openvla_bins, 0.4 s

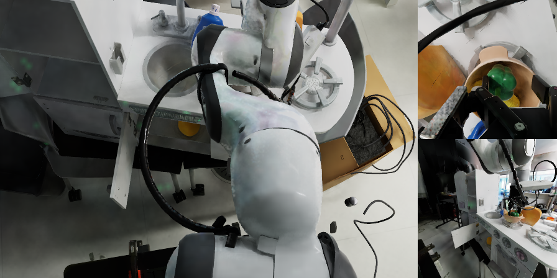R 108 -167 1024, 1 20 98, -57 81 -16, 64. Camera 1268, 0 -33 -94

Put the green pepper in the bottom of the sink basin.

128 128 129 128 128 128 171
